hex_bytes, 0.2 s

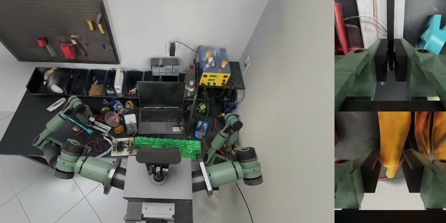R 494 1269 411, 29 90 -33, 75 -1 66, 25. L -543 1256 606, 1 100 1, -40 1 -92, 7. Camera 1294, 2 87 50, 100 -2 0

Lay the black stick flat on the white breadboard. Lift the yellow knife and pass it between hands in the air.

800800800800800800FFF81780D8438068027F6FFF
